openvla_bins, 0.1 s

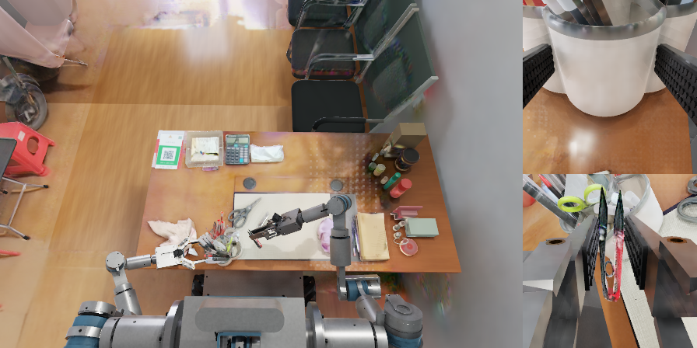R -27 239 1219, -78 37 51, 26 -54 80, 19. L -220 318 1298, 91 -8 41, 26 88 -40, 74. Camera 1365, 0 -41 -91

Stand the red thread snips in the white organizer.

126 130 124 137 117 127 0 128 128 128 128 128 128 151
